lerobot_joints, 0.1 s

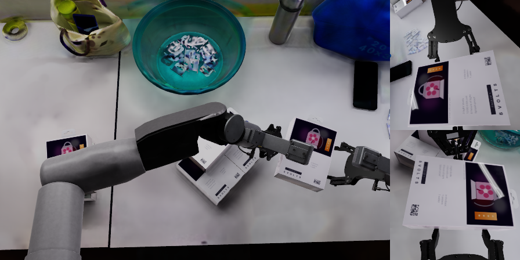R joints 83 102 -103 -98 42 -7 56, 343 -372 147, 35 59 -73, 92 -36 15, 70. L joints -72 5 85 -81 -24 31 -41, 390 -240 158, 5 -66 -75, -88 33 -34, 0. Camera 147 -9 1021, 32 -1 -95, -2 -100 0
{"right_j1.pos": 82.7, "right_j2.pos": 101.8, "right_j3.pos": -102.9, "right_j4.pos": -98.4, "right_j5.pos": 41.7, "right_j6.pos": -6.8, "right_j7.pos": 56.5, "right_grip.pos": 100, "left_j1.pos": -71.9, "left_j2.pos": 5.5, "left_j3.pos": 85.1, "left_j4.pos": -80.8, "left_j5.pos": -23.6, "left_j6.pos": 31.5, "left_j7.pos": -41.3, "left_grip.pos": 0}

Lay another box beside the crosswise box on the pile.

{"right_j1.pos": 82.4, "right_j2.pos": 103.7, "right_j3.pos": -104.3, "right_j4.pos": -102.9, "right_j5.pos": 44.3, "right_j6.pos": -7.0, "right_j7.pos": 52.9, "right_grip.pos": 100, "left_j1.pos": -73.7, "left_j2.pos": 6.0, "left_j3.pos": 86.1, "left_j4.pos": -82.5, "left_j5.pos": -23.0, "left_j6.pos": 31.0, "left_j7.pos": -43.5, "left_grip.pos": 0}
